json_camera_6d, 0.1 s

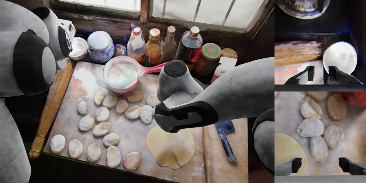R 117 61 902, 2 46 89, 14 -88 45, 78. L -308 -170 985, 4 30 95, 21 -94 28, 29. Camera 889, 0 -45 -89
{"right": {"position": [0.117, 0.061, 0.902], "rotation": [-0.990, -0.121, 0.080, 0.144, -0.880, 0.453], "gripper": 0.078}, "left": {"position": [-0.308, -0.170, 0.985], "rotation": [-0.977, -0.187, 0.103, 0.209, -0.936, 0.283], "gripper": 0.029}}

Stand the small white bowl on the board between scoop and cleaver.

{"right": {"position": [0.116, 0.065, 0.911], "rotation": [-0.986, -0.151, 0.077, 0.170, -0.880, 0.444], "gripper": 0.078}, "left": {"position": [-0.309, -0.176, 1.007], "rotation": [-0.979, -0.181, 0.096, 0.201, -0.940, 0.274], "gripper": 0.030}}
